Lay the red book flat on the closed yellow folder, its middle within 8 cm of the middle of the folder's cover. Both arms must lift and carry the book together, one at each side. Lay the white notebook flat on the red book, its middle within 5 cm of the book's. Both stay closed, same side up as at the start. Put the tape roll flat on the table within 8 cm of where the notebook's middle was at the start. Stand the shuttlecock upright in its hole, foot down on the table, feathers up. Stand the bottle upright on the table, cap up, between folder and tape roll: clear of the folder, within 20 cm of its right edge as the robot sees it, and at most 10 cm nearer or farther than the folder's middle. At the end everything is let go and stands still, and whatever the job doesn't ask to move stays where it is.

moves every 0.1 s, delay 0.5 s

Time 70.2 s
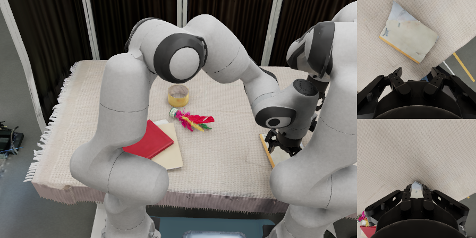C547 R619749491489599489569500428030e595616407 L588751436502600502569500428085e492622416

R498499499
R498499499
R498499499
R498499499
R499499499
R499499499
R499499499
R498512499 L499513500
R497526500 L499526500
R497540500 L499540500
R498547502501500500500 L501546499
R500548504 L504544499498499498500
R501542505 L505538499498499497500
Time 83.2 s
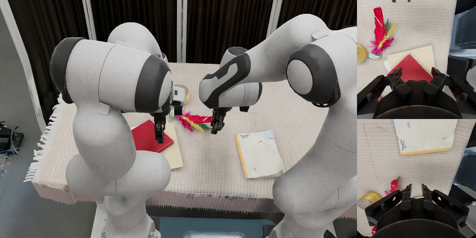C547 R529748469484599499495498400030e577611391 L483747464505600499492500400085e469608378

R454515514501511501500 L458525501499508501500
R453518514501511501500 L459527502499509501500
R456518514502510501500 L463526503499508500500
R454520513502510501500 L463528503499508500500
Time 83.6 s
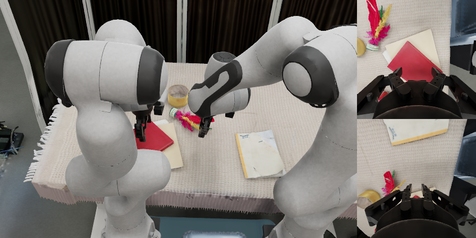C547 R517750466485599502482499402030e574612393 L467750466504600500480501402085e466608382

R456520514501510501500 L465527503499508500500
R459518515501510500500 L467525503499507500500
R466514518502508500500 L474521501500505500500
R472514519502507501500 L480519500500504500500
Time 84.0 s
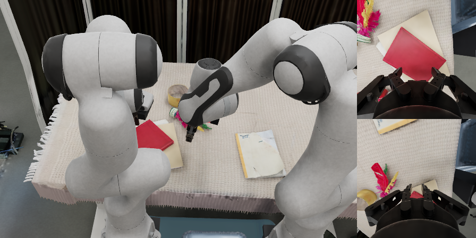C547 R508754464485599503474499403030e570614397 L457754468504600499472501404085e464608389

R476514519502506501500 L485518499500503500500
R479514519502505501500 L487517498500503500500
R480513519502505500500 L489515497
R482510519502504500500 L490513497
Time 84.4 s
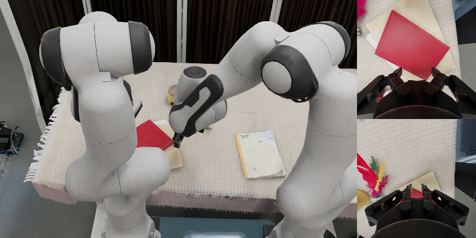C547 R498759462486599503467499406030e565617402 L447761470504600499465500406085e460610399

R484510519502503501500 L493512496
R486510519503502501500 L495512495
R489509519503502501500 L497510495
R491507517502502501500 L498507494
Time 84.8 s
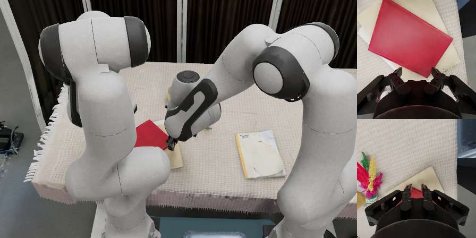C547 R495762462486599504463498407030e561619404 L444765471504600499461500408085e458611405

R493505515502502501500 L498505494
R493503516502502501500 L498503495
R492502516502502501500 L498502495
R492502516502502501500 L498502494
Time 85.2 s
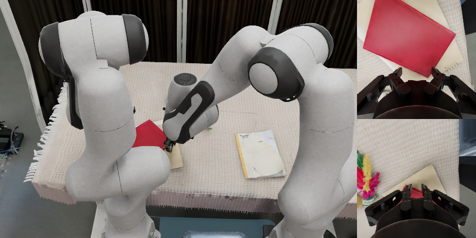C547 R493765462486599504463499407030e560621406 L442768471503600498460500408085e457613408

R492502516502502501500 L499502494
R492502516502502501500 L500501494
R492502516502502501500 L502501495
R493502514 L503500497
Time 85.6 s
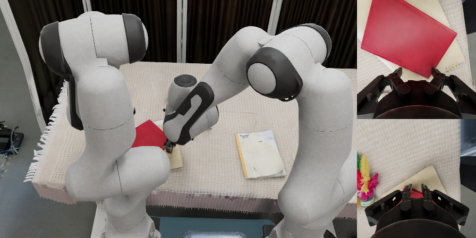C547 R494765462486599504463498407030e559621406 L442768471503600498460500408085e456613409

R494502511 L503499499
R496502507 L502498500
R498501503 L501498500
R499501501
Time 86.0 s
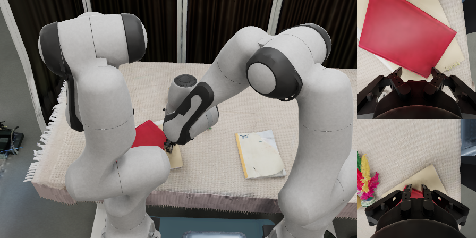C547 R493765463485599505462499408030e559622407 L441769470504600498461500408085e456613409

hold
hold
hold
hold
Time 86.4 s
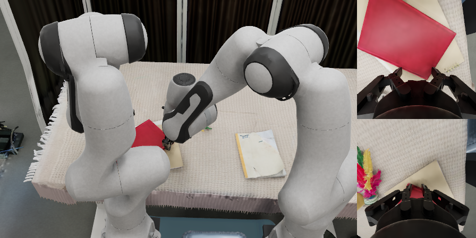C547 R492766465485599506461500408030e558623408 L442769470504600499461500408085e456613409

hold
hold
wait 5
R503492501 L495491501
R506482501 L490482502
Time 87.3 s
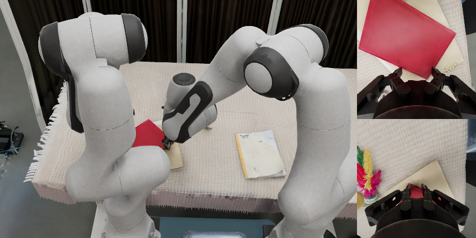C547 R492766466485599506461500408030e558623408 L442768470504600499461500408085e456613408

R517463499 L480463504
R529445495 L471448505
R544439493499497499500 L478445502499498500500
R555440490499494499500 L489449497499496501500
R561456489499490499500 L512467489499493501500
R562473489499488499500 L529483483499490501500
R555486489498488499500 L536494480498490501500
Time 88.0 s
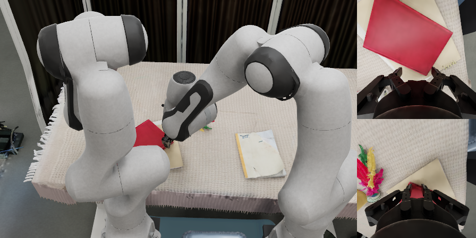C547 R493762468485599507460500408030e561621406 L439762471504600499462501408085e458611402

R551493490498488499500 L543500479498489501500
R548494492498487499500 L545500480498488501500
R546494493498487500500 L545499482499487501500
R546492494498487500500 L546499482500487500500
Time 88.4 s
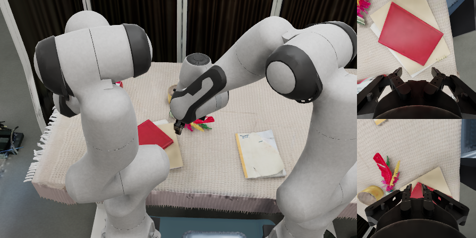C547 R506748472485599507466502406030e569615398 L438749470505600501467502406085e461608389

R546491494498487500500 L547498483500487500500
R544491493498487501500 L546498483501487500500
R543491493498487501500 L547498483501487501500
R542491492498487501500 L547499484501486501500
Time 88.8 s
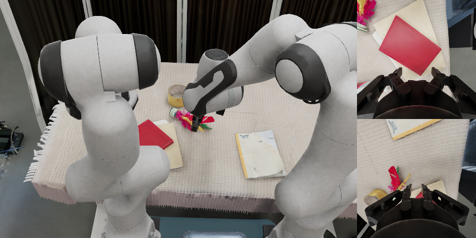C547 R519749474485599505477502403030e573613396 L451750465504600499477500403085e465608382

R541491492498487501500 L547499484501486501500
R540491491498487501500 L548499485501487500500
R539492491498487501500 L548499485501487500500
R538492491498487502500 L549499485501487500500
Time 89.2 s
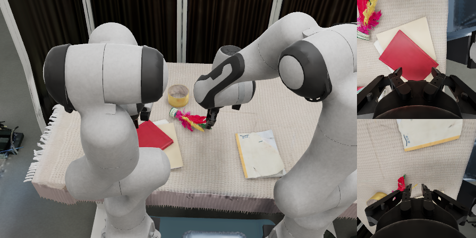C547 R531749478485599503489502401030e576612396 L464750460504600499489499401085e468608376

R526491488498491502500 L535499490501490500500
R525491489498491502500 L535499490501490500500
R525490489498489502500 L538500490501489500500
R529490491498488502500 L545500488501488500500
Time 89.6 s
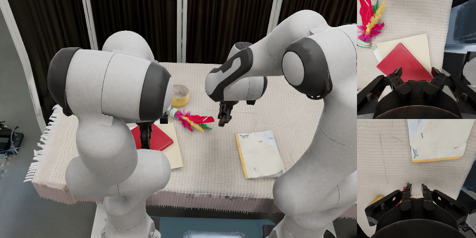C547 R542750481486599501501501400030e579612396 L478750455504600499501499400085e470609371

R523490491498491502500 L537500490501491500500
R524490492498491502500 L539500491501491500500
R524490493498489502500 L542499492501490500500
R527490494498488502500 L549499491500489499500
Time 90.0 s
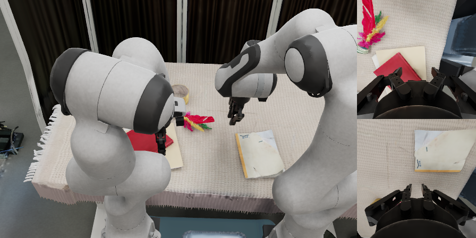C547 R551750482486599500510501401030e580612397 L489750451504600500511499401085e471609368

R522491493498490502500 L542499493500491499500
R523491494498490502500 L545500493500491499500
R523492494498489502500 L548502492499489498500
R526493495498487502500 L554503490499488498500
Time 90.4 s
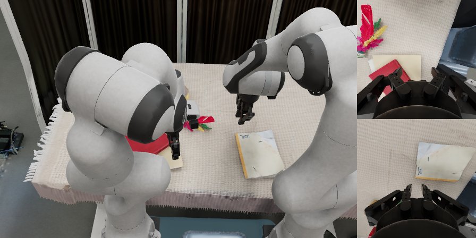C547 R560750484487599498520501402030e582612397 L500751447502600501521500402085e472610366

R521494494498490502500 L547504492498491498500
R522495495498490501500 L549504491498491498500
R523496495498489501500 L551504491498490498500e512498524
R525496495497487501500 L556504490498488498500
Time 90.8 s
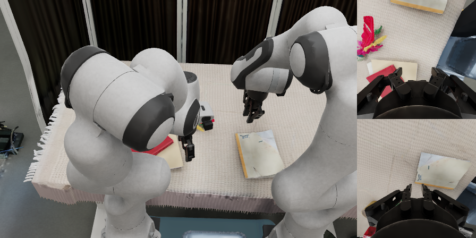C547 R566750485486599497527501404030e584612398 L509750445502600503528502404085e474610365

R520496495497490502500 L546504493498490498500
R520496495497490502500 L547503494498490498500
R521496495498489502500 L549503495498490498500
R524496495498487502500 L554504494498489498500
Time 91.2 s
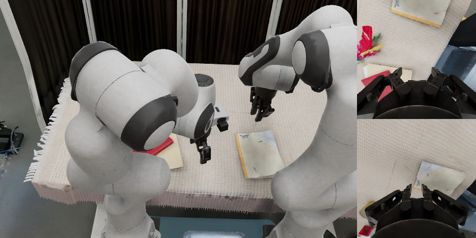C547 R575750486487599496537502407030e585612399 L522750442502600503537502407085e476610367

R519495494498490502500 L547503495498491498500
R519495494497490502500 L549503495497491497500
R517495494497490502500 L547503495497491497500
R516495494497490502500 L547503495497491497500
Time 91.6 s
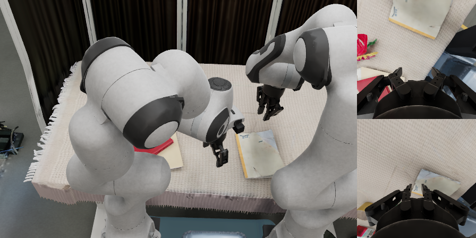C547 R581750488487599495544501410030e587613400 L532750439502600504545503411085e479610370

R515495494498491502500 L544502495497492497500
R512495493498492502500 L540501495497492497500
R507495492498493502500 L531501497496494496500
R505495491498494502500 L527501497496495496500
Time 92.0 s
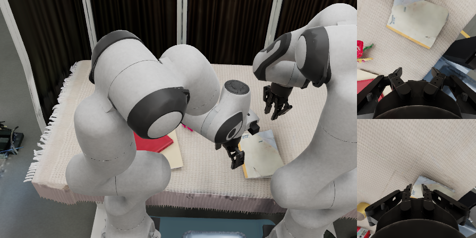C547 R588750489488599494552501414030e588613401 L543751438501600505552504415085e481610376

R503495491498495502500 L524501498497496497500
R503494491497495502500 L523500498497496497500
R504494491497495502500 L523500497497496497500
R504494492498495502500 L521500498497496497500
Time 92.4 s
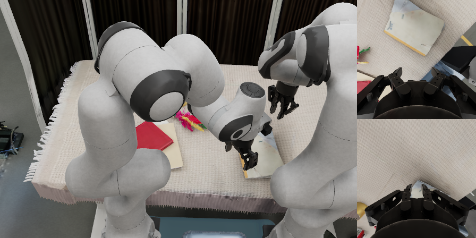C547 R593750489489599493557501418030e589614403 L552751436500600505557504418085e482610385

R504494492498496503500 L520500498497496498500
R503494491498496503500 L519500498498496498500
R501494491498496503500 L516500498498497499500
R499494491498497503500 L513501499498498499500
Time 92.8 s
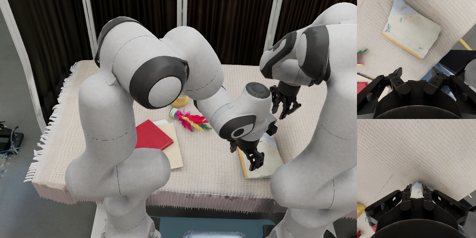C547 R595751489490599492559500420030e589614403 L556752436501600505560503420085e481610391

R498494491498497502500 L510501499498498500500
R497494491498498502500 L508501500
R497494491498498502500 L508500500
R497494492498498502500 L507500500
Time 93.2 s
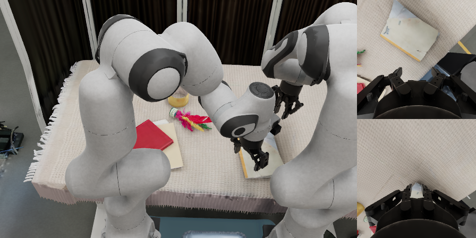C547 R597751490490599492561500421030e590614403 L559751435502600504562502421085e480611395

R498494494 L507500500
R498494496 L505500500
R498495498 L503501500
R497497498
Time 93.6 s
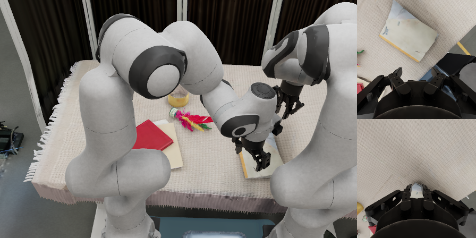C547 R596751489489599491562500422030e590614403 L560752435503600504562502422085e480611397

R497499498
R497501498
R498502498
R499502498
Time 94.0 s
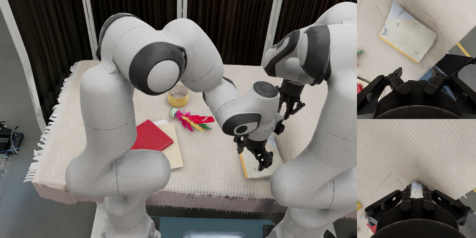C547 R597749488488599490563499423030e590614403 L561752435502600503563501422085e480612400

R500502498
hold
L499499501
L499499501
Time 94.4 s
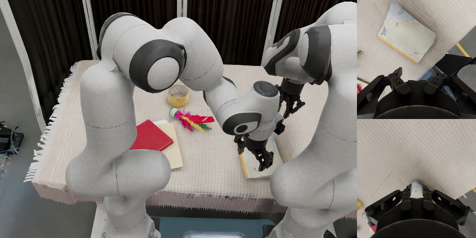C547 R596749488488599490564499423030e590614402 L562752435503600502563500422085e480612401

L499499501
L499499501
R499513504 L497512504
R497527507 L496525506
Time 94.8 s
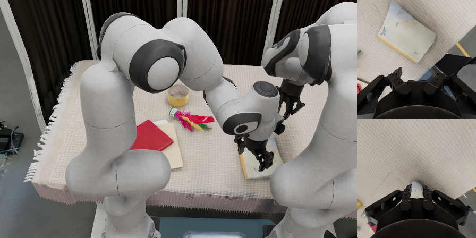C547 R596749487488599489563499422030e590614402 L562752435503600502563500422085e480612401

R497540508 L497539504
R498548507 L502546499496500497500
R500549507 L506547495494500497500
R502543507 L508542494493499497500
R502534508 L509533495494499497500
R502526508 L511526497496499497500
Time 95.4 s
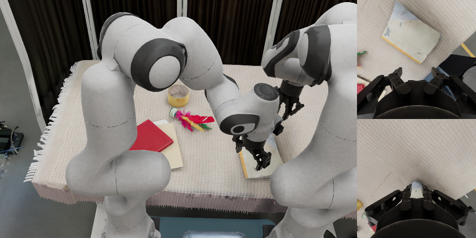C547 R595752488487599490563501422030e590615404 L559755438500600508562506422085e481614405

R501520509 L512521498497500497500
R500517509 L512518498497500497500
R500515509 L511516498497500497500
R500515508 L510515498497500497500
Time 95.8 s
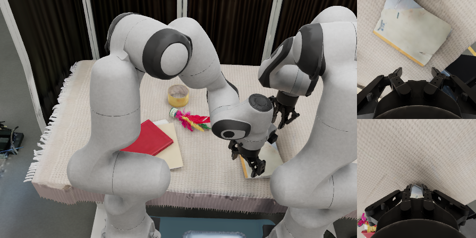C547 R594764487488599490563500422030e590618411 L558767438500600505563504422085e484619416

R500514508 L509513498498500497500
R500513507 L509513498498500497500
R499513506 L510513499498500497500
R500512506 L510511498497499497500
